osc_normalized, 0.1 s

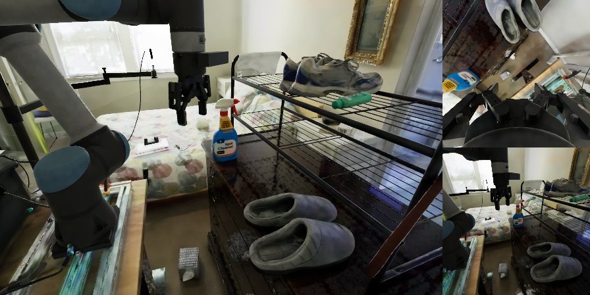R 330 -7 297, -3 1 -100, -68 -74 1, 85. Camera 268 -540 473, 22 87 -45, 97 -26 -3

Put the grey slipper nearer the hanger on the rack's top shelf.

[0.024, -0.047, -0.036, -0.013, -0.035, 0.039, -0.06]
